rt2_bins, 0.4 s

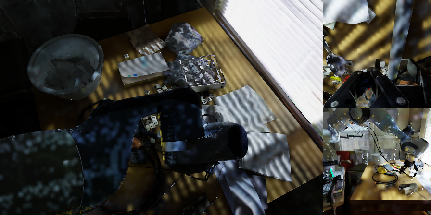R 626 -216 35, -4 49 -87, -95 -29 -12, 52. Camera 439 -352 749, 34 30 -89, 65 -76 -1

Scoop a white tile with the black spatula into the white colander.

0 128 131 123 128 128 128 106
